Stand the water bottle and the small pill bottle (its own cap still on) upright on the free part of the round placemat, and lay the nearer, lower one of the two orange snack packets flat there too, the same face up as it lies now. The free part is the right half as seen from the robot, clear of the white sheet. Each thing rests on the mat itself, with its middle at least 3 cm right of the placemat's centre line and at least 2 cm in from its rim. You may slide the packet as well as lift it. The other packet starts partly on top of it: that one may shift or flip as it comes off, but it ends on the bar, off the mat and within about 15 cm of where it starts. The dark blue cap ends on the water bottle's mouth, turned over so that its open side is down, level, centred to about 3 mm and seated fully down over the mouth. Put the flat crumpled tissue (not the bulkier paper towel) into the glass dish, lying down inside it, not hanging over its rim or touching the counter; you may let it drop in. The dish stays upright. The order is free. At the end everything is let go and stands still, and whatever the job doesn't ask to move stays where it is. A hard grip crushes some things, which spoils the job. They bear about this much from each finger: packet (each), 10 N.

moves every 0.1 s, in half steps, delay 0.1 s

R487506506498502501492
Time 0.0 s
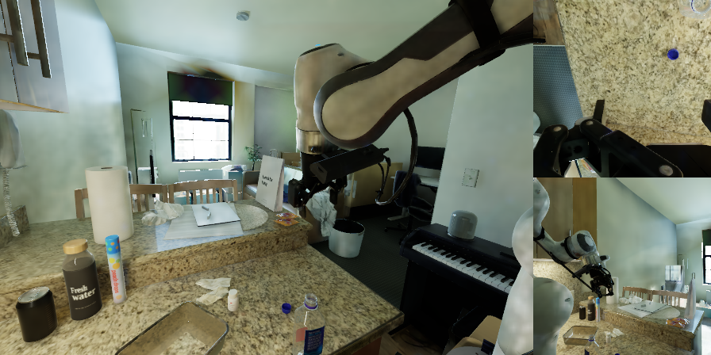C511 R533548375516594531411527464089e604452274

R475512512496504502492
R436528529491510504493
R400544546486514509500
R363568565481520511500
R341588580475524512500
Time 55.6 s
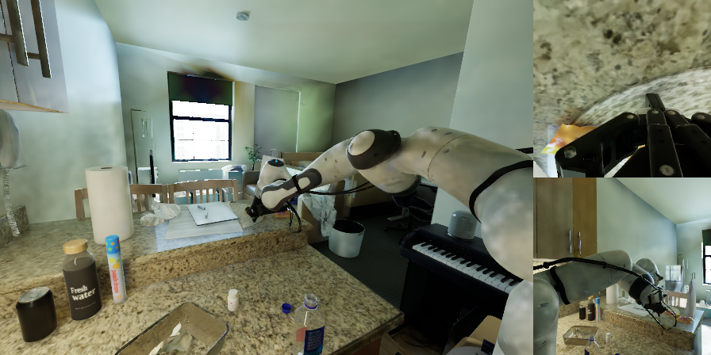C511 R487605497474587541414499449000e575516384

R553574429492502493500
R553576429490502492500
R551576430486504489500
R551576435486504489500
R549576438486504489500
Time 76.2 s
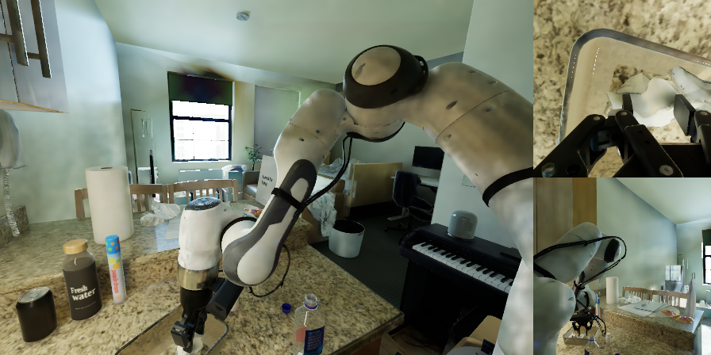C511 R459624356491600502472499404045e552483358

R500504500
R500504500
R500504500
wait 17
R500486500
R500472500
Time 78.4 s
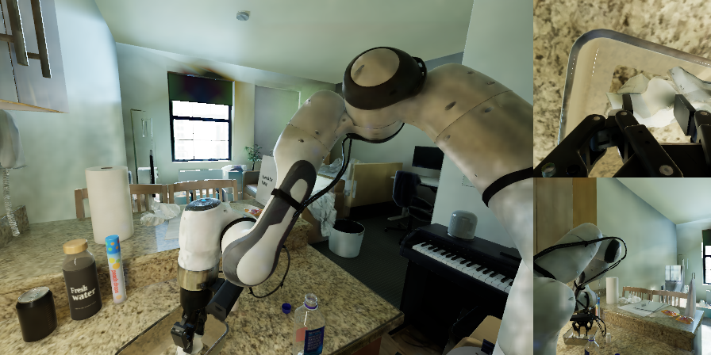C511 R459624356492600502472499404045e552483358

R493462481
R489454466
R494462468
R497482470
R503504477
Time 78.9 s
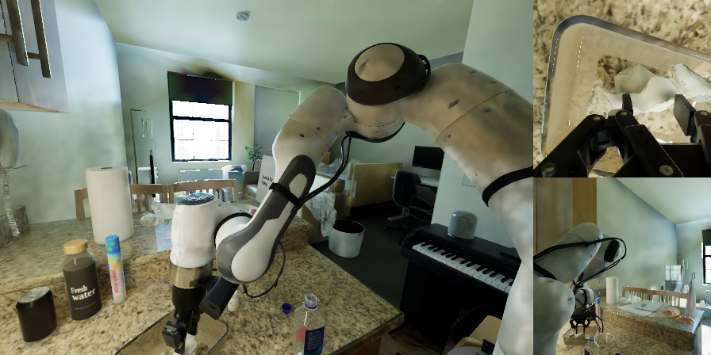C511 R455620351490600501475498403045e552483357

R505510482503506497500
R506520489503506497500
R506526493
R504530498
R502530499
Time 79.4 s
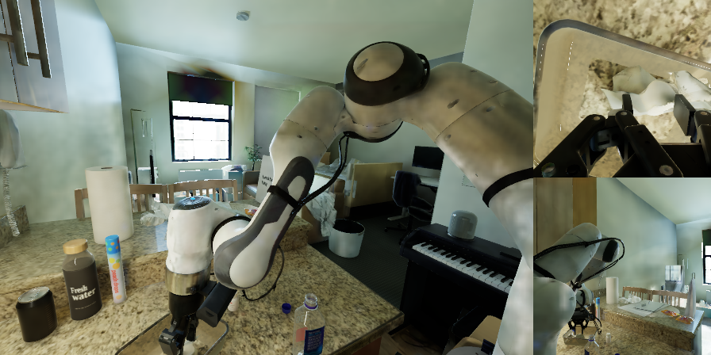C511 R456623349492600501474499403045e550483356

R497528499
R496526500
R493526499
R491524500
R491518500
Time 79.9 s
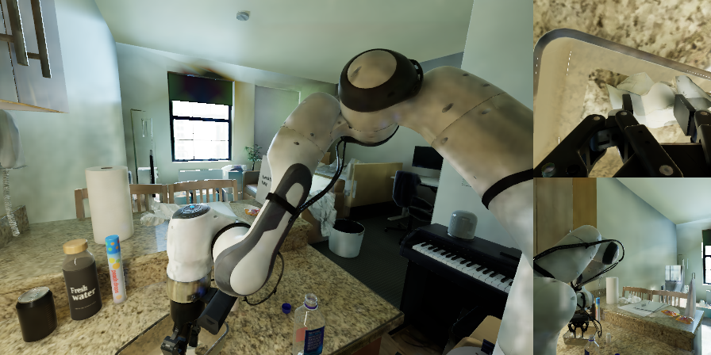C511 R457626349494600501474500403045e549485357

R493516499
R495516498
R495516498
R495516498
R495516498
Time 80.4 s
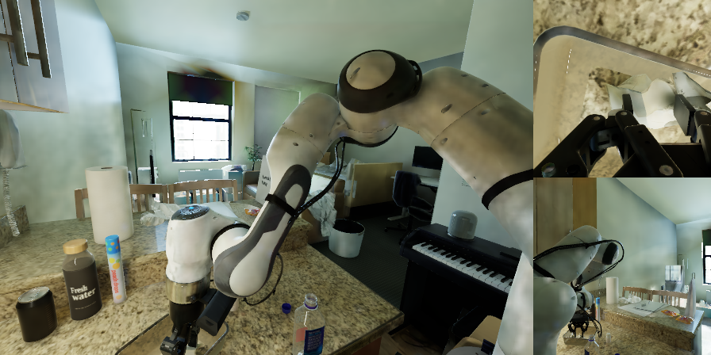C511 R456627349493600502474500404045e549486356

R497514497
R498514496
R499514498
R499514498
R499514498
R499514498
R499514498
R501514497
R501514497
R501514497
R501514497
R501514497
R501514497
R501514497
R501498497
R501482497
R503436501
R505390502499500503500
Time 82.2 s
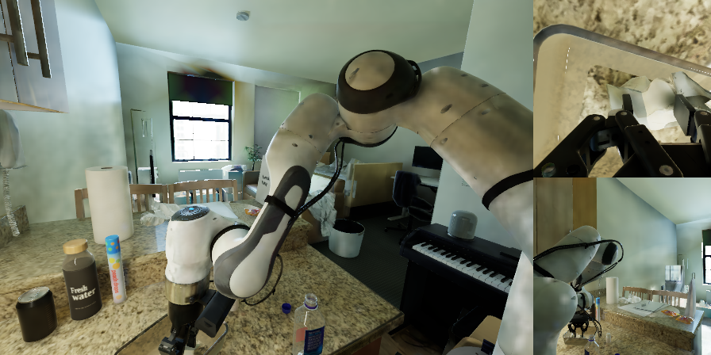C511 R455626349492600502473500404045e550484356

R536372545502494514518
R579370589506484523518
R619402630509478533516
R643434648508474541507
R649474647508472542500
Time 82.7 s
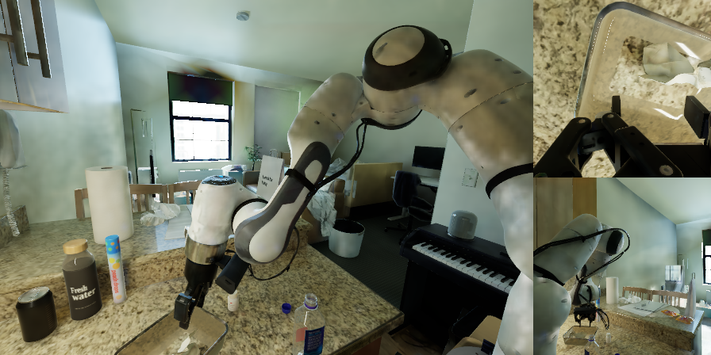C511 R461609367474597503480498402063e564476360

R641502640507470545500
R621520618508472541500
R595528602507474539500e600560578
R558524568503478531500
R530518546503484525500
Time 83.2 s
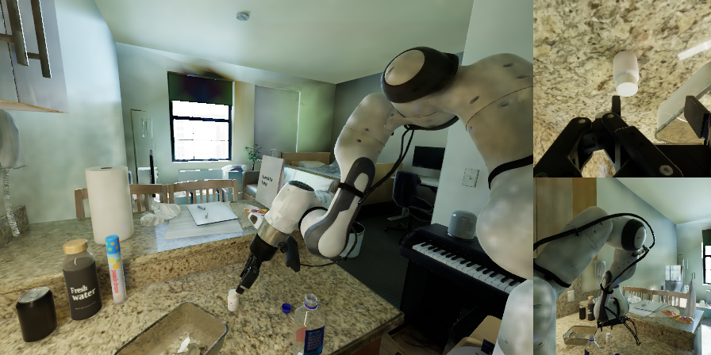C511 R487614393451587501496499400063e585479371

R503504525501488517500e546540534
R485492511501492513500
R481482502502494508500
R483478501503498505500
R489478505
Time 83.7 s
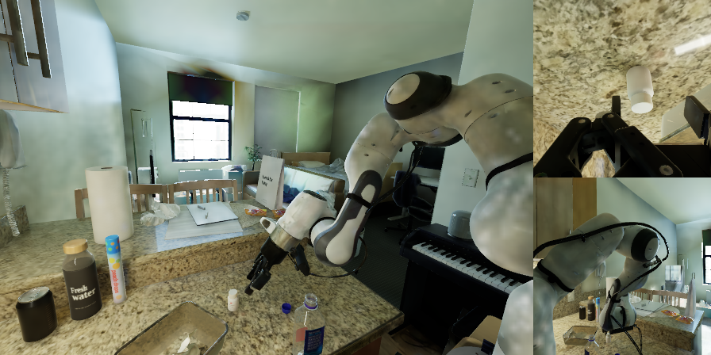C511 R487616394447585499500499400063e591485376

R494482507e505492496
R497484503e505492497
R502488504
R503490503
R506494504
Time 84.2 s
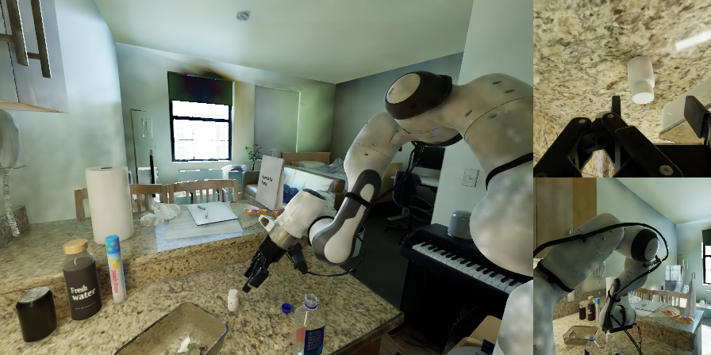C511 R486614395445584499501500400063e591485376

R507496501
R504498500
hold
hold
hold
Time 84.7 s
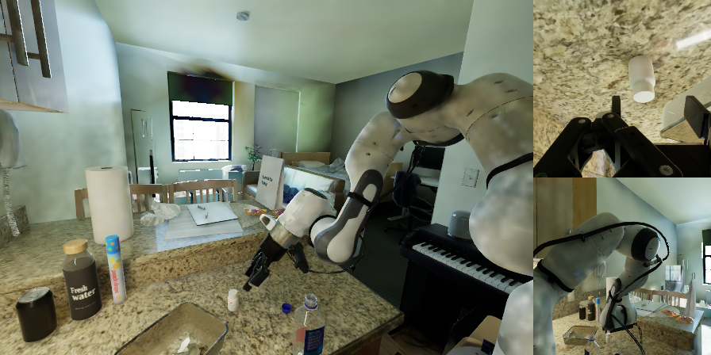C511 R486613395445584500500500400063e592484376

hold
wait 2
R493514499e486510504
R485526500e468516506
R467552504
R448574506
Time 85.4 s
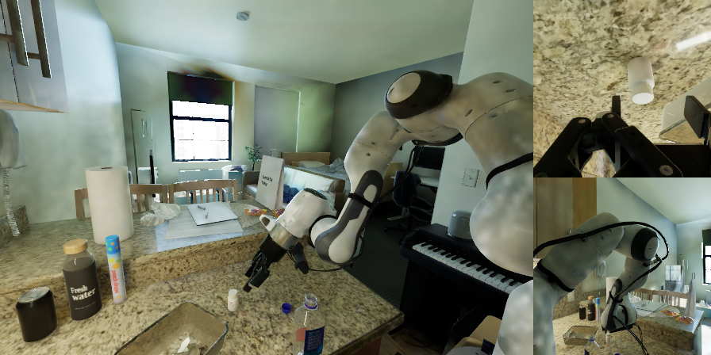C511 R486615395447585500500500400063e588485376

R435582501
R429586499e401574510
R439580502498500505500e428576516
R453574502498498505500
R476558505498498505460
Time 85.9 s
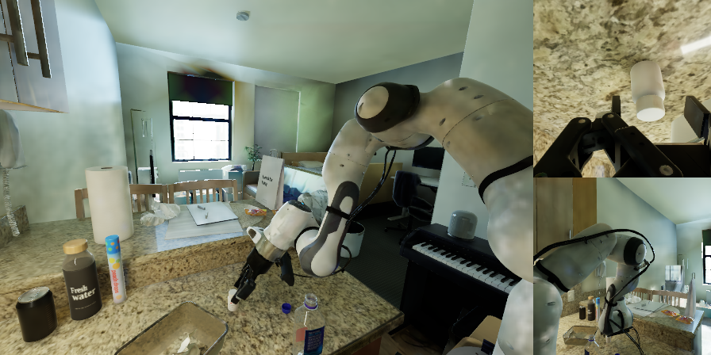C511 R476626394448585501500500400063e573490375

R488544508498498505460
R496532511501498506460
R497524508500498504460e492530510
R498522505500500504460
R496522502500500504467
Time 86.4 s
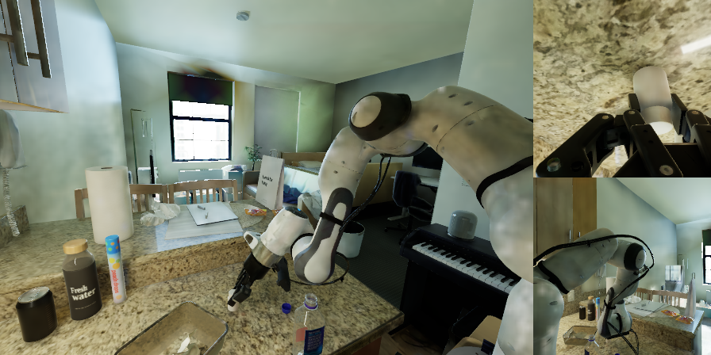C511 R475629396447585500500501400033e571494376

R495522498499500503468e493522508
R496522495497500499468e500520509
R499522494
R506522493
R507522492
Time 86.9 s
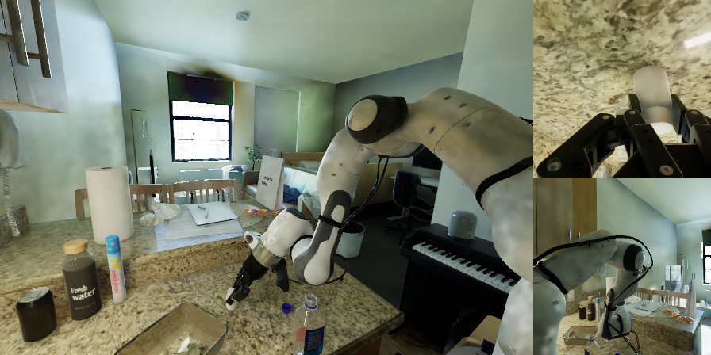C511 R473629396445583501500501400033e571495376

R507522492
R507522492
R507520492
R507520492
R507522492
R507522492
R507522492
R507520492
R507520492
R507506492
R507490492
R508444494
R510400498
R519354527499506498490
R535328552503512497490
R549342592504522494490
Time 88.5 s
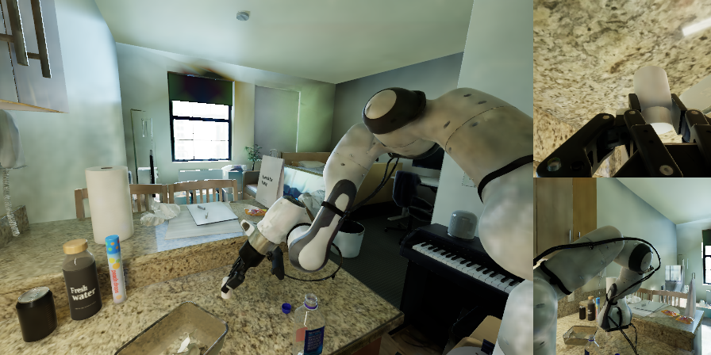C511 R470612400442582501495498400033e583491378

R558368616502530490490
R556404637501538488490
R549428649499542489490
R539442662500544491490
R533448672498548492490
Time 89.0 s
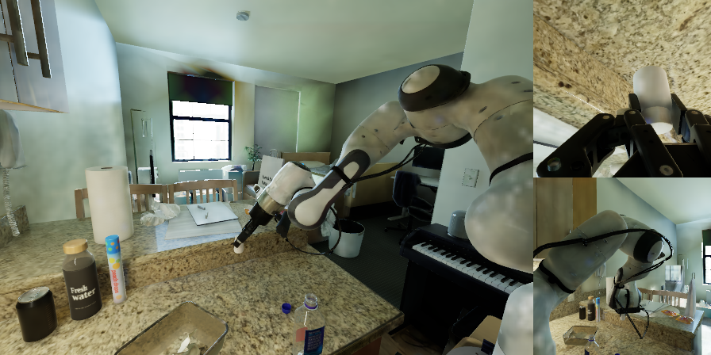C511 R477593428446582516472500404033e596484376

R530456680499552494490
R529464687497554495490
R525478689497554495490
R519486689498554496490
R516498693497554497490e428564525
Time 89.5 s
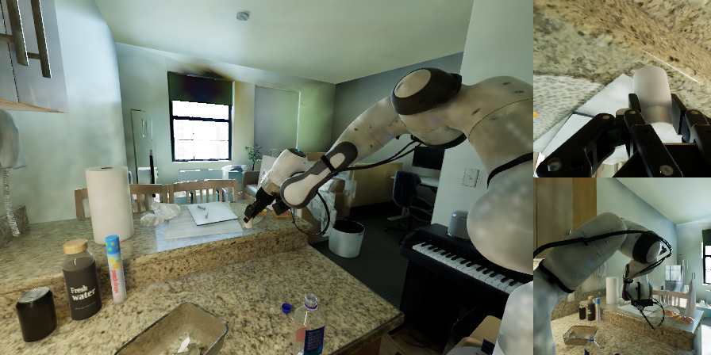C511 R484586467456583534439501421033e590488378

R515508696497554499490
R512514693497552499490
R510516689497552499490
R508524661498544501490
R505530636498536501490
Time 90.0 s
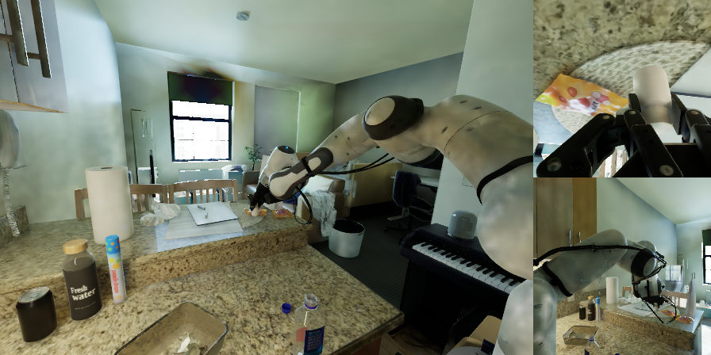C511 R488588498469584545419501442033e579503381

R502546591498524501490
R503558560498518501490
R503552536498512501490
R506538523498508501490
R508522518498506501490
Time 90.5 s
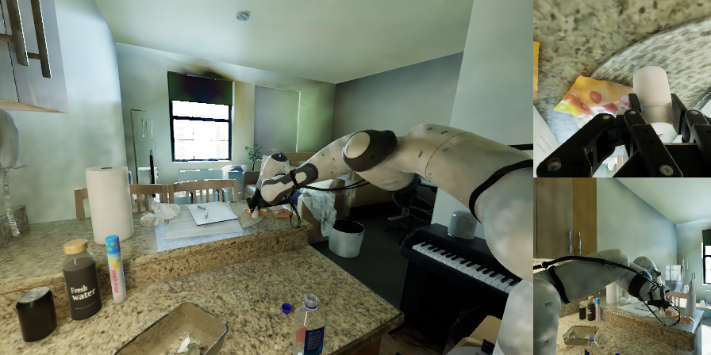C511 R487598506471584547415500447033e572517383

R511510515
R510502513
R511502510
R512502508
R512502508
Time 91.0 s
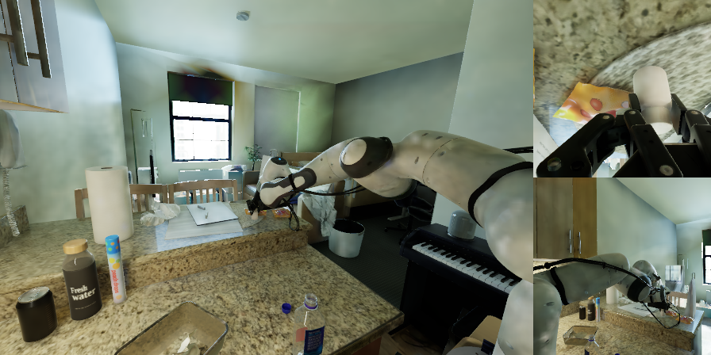C511 R487599507471583547414500448033e571520383

R511502506
R511502506
R511502504
R510502502
R507502501
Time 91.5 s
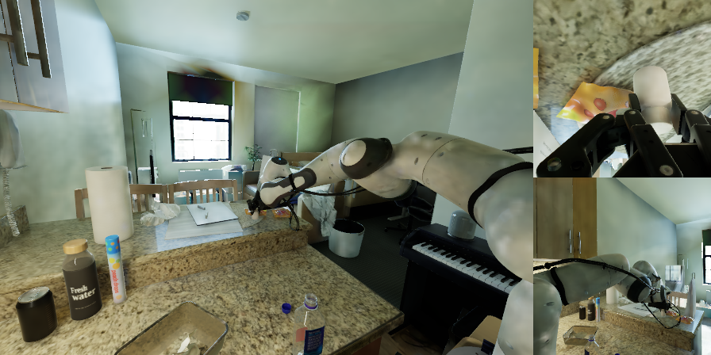C511 R488599508472584547414499449033e571521383

R504502498
hold
hold
hold
R501502497499500498524
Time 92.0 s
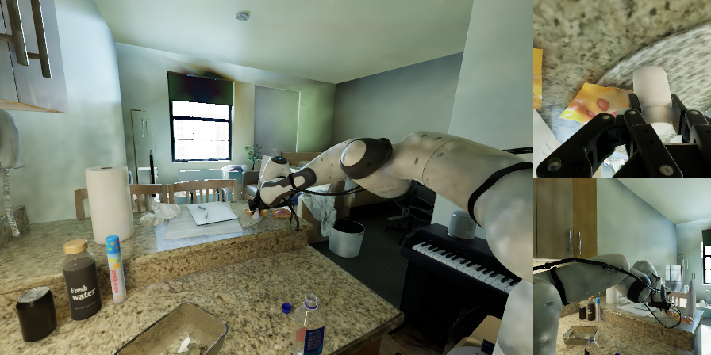C511 R488599508472584547414500449033e571521383

R501502497499500498524
R501502497499500498524
R498496501500500500517
R496494502501500502508
R496492502
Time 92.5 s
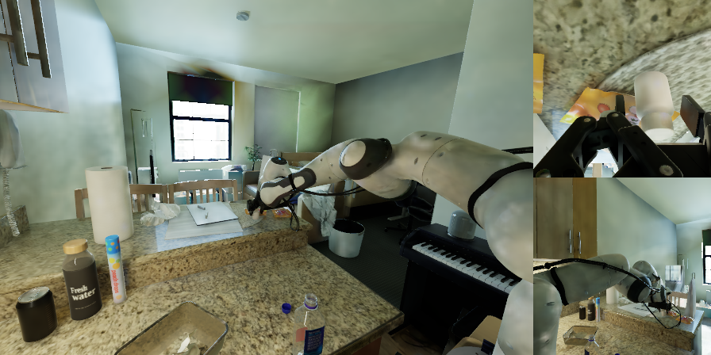C511 R489600508473585546414500449057e571521383

R496494502
R496494502
R498494501
R498496501
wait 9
R506488493
R509474485
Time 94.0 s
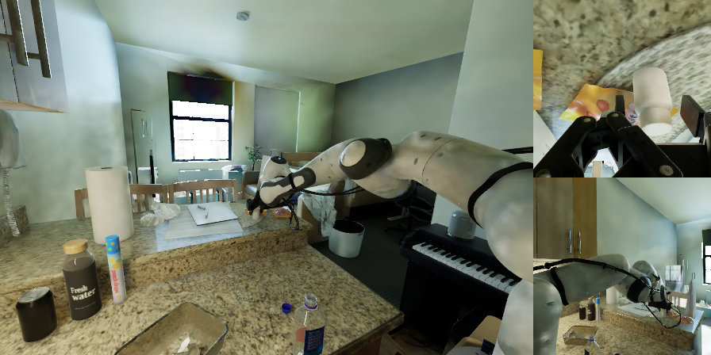C511 R488599508473584547414500449057e571519383

R519442460
R531416433499500498500
R524420379494494492488
R517438331488488484488
R507464294484482479490
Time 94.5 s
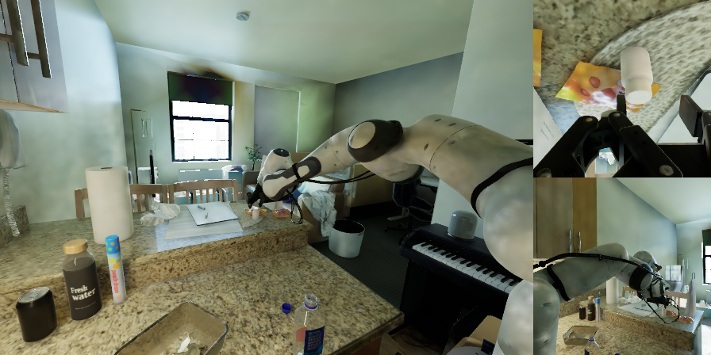C511 R486587499470584546416499446045e575505381

R503482276485480476500
R504490274485480476500
R508492278486480475500
R511494284486480475500
R513496289488482475500
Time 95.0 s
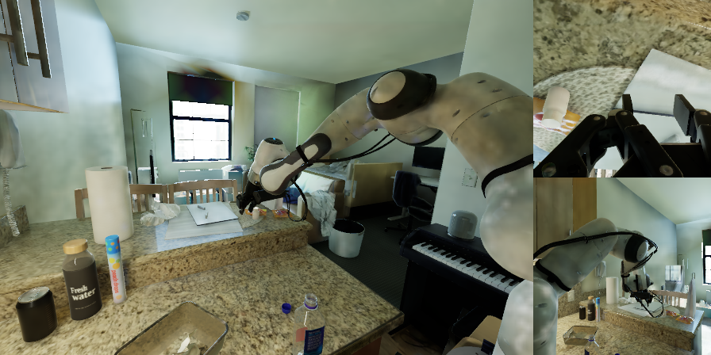C511 R477584458472591531428501431045e578481370

R513502294488482475500e501402416
R513508298490482474500e493414417
R510514302490484474500
R505520304490484474500
R500526308489484476500
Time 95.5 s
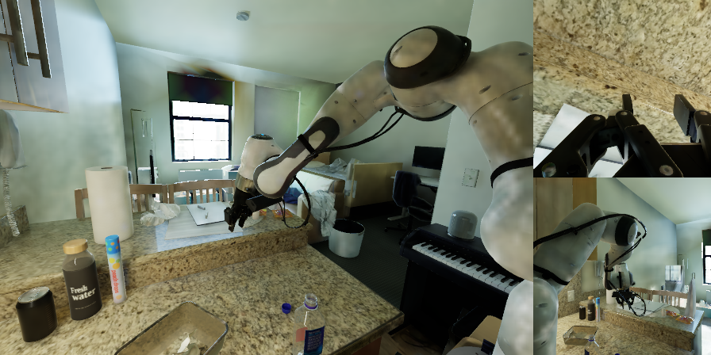C511 R472587424478595520439502421045e576471361

R496532315490484478500
R495540322490484478500
R494546324492484477500
R491552328493484479500
R488554331493484479500
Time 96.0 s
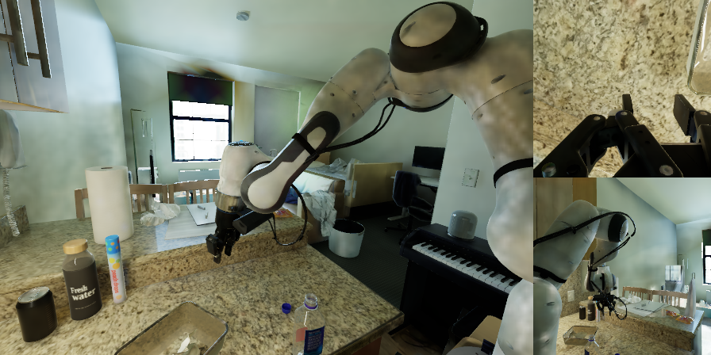C511 R467596385487599508453501412045e569468355

R483558334493484479500
R479562336492484482500
R477562350492486484500
R478562365493488485500
R483550406497492488500
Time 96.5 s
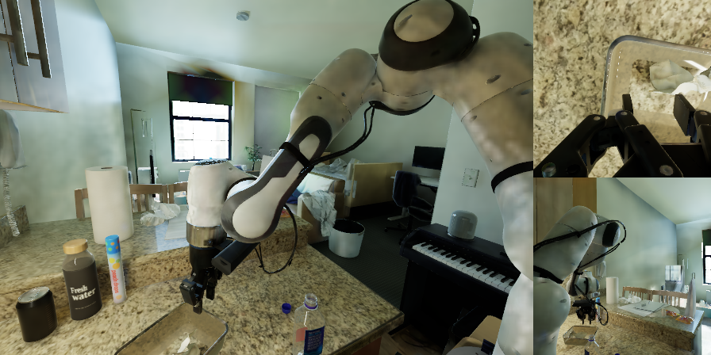C511 R463606355496600500464499407045e561470352

R486538440499494489500e459528497
R488524479504498494500e473520499
R490514502505502496500
R495508513505504496500
R496508515505504497500
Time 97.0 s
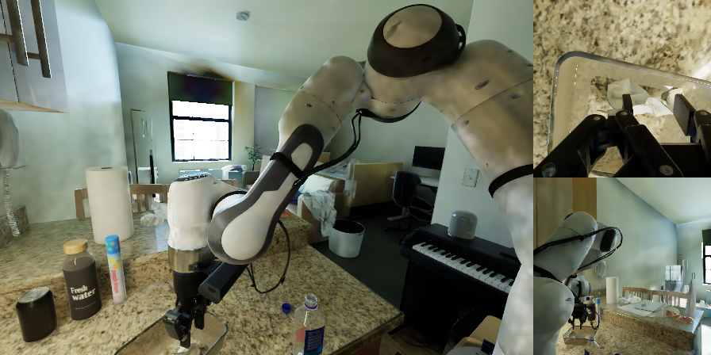C511 R462609346499600497468497405045e556473351

R498506514505504497500
R499508512505504497500
R498506510505502497500
R496506506
R496504502
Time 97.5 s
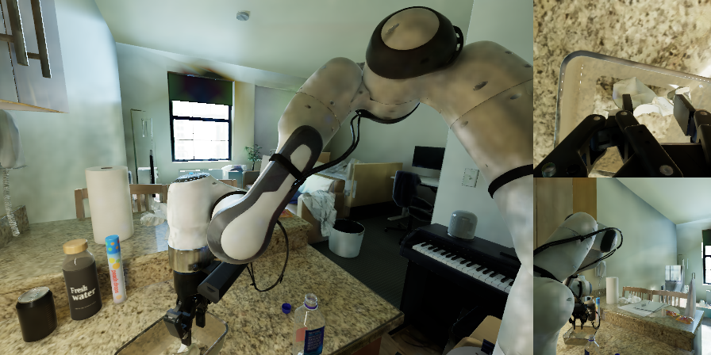C511 R462610348500600499466499406045e556473351

hold
hold
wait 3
R500512500
R498526501
R493554499
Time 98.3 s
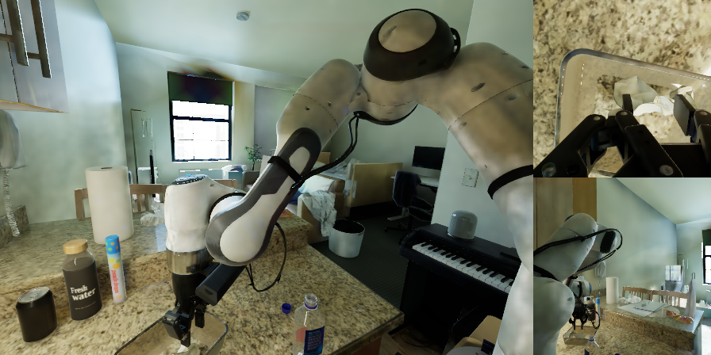C511 R462611348500600501466501406045e554475352

R487576495
R464570499
R443554504
R424536513495502504500
R417524521
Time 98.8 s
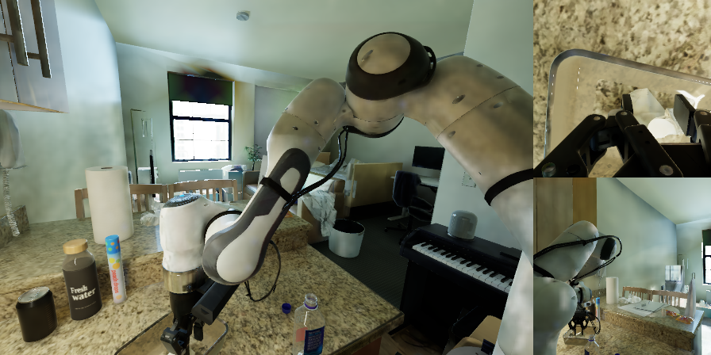C511 R457622349501600501466501406045e549483353

R420524523
R424530522
R434524519
R441514516
R460470509496496502500
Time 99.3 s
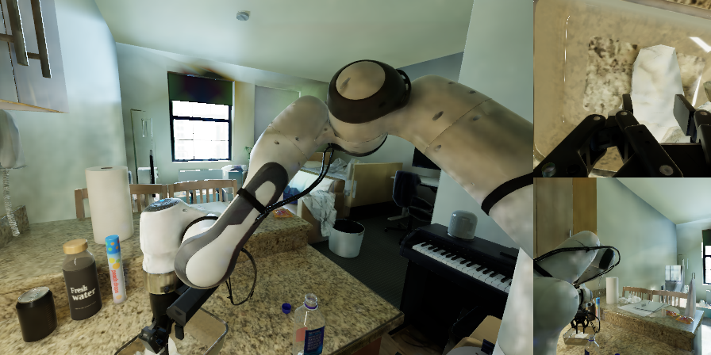C511 R445625353501600502464502407045e543490354

R478428504496496502500
R490416498496496500500
R502414495495496498500
R511436495495496498500
R515458493493496499500
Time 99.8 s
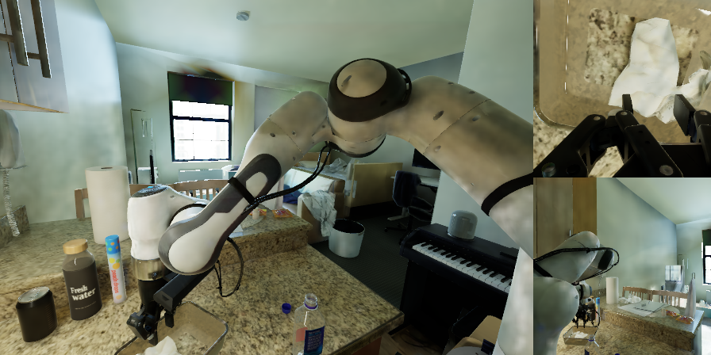C511 R440615355500600503464503407045e543490354

R518476492493496499500
R519486489493496499500
R519486489493496499500
R519486489493496499500
R516484492493496499500
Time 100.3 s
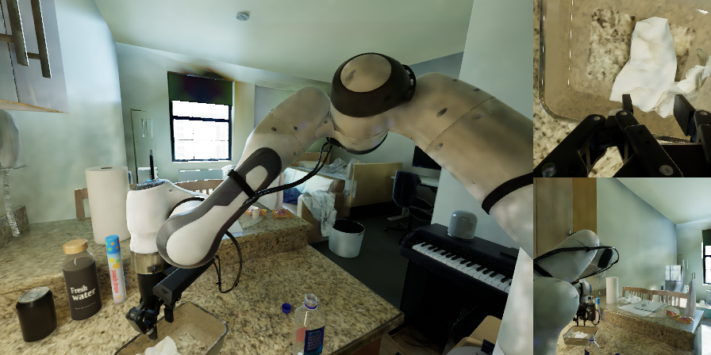C511 R441615355500600502465502406045e544488353

R514486496
R507490497
R504496498
hold
hold
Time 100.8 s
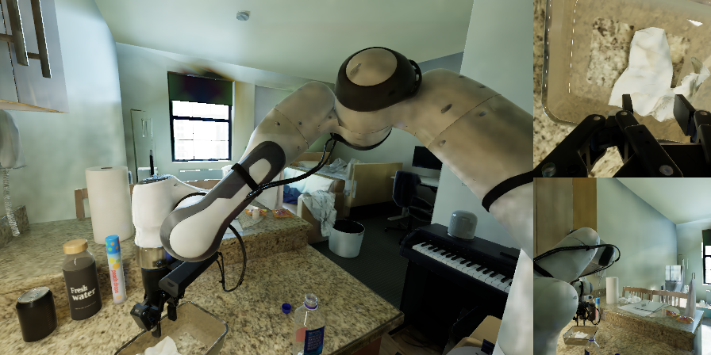C511 R443613354501600500466500406045e545486354

R496502500
R496502500
R496502500
R496502500
R496502500
R496502500
R496502500
R496502500
R496502500
R496502500
R496502500
R496502500
R496502500
R506498499500498496540
R517496499500496491540
R547488496502488475540
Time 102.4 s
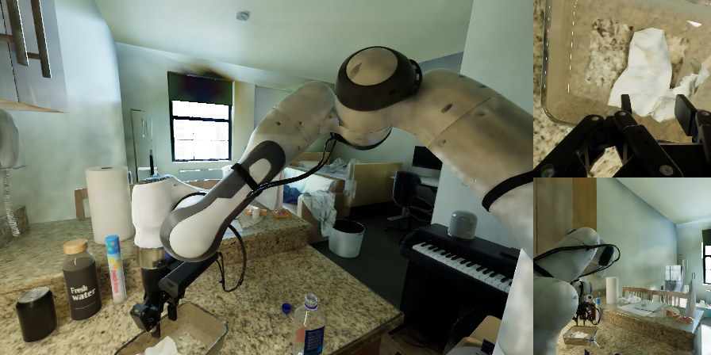C511 R443613354501600500467500406056e545486353

R574478494502480462533
R607462493502470446525
R631452493503464435516
R647446494501460427507
R653446493502458422500
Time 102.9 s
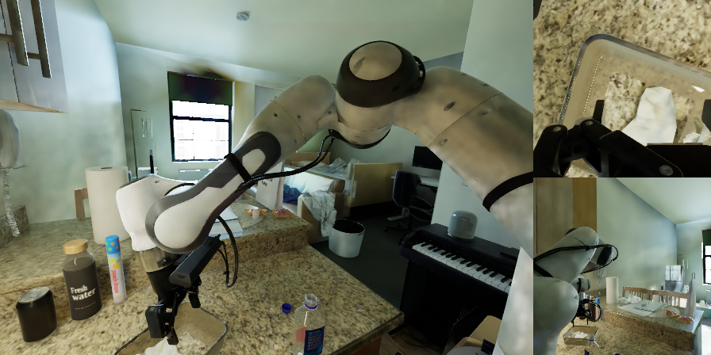C511 R463609352535594503485508401089e543485351

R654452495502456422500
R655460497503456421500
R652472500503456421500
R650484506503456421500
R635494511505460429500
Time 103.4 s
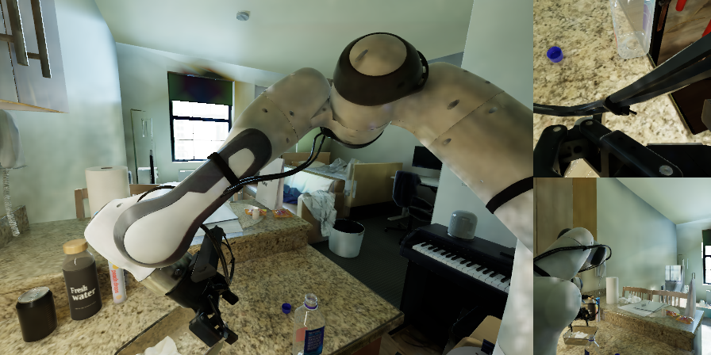C511 R493601348574565516517506402089e539486345

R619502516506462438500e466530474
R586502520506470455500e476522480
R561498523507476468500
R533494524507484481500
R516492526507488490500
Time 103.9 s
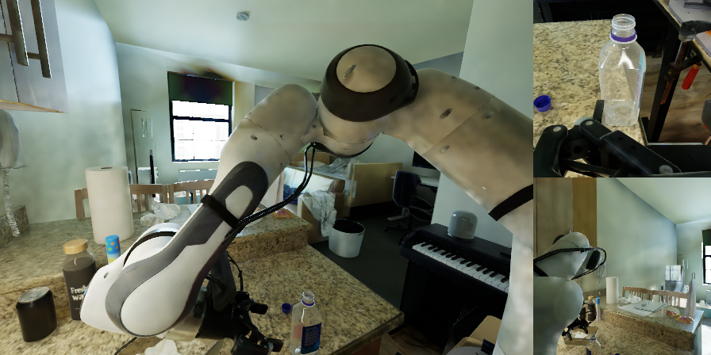C511 R509602346586541529532498405089e534491341

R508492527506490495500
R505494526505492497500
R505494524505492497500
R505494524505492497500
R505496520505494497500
